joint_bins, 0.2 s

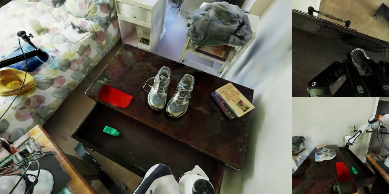R joints -80 58 35 -98 -50 139 -51, 433 -471 -98, -1 -1 -100, -56 83 0, 21. Camera 378 -298 709, 35 30 -89, 66 -75 1

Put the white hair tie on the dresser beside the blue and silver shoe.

129 130 127 129 127 129 128 61
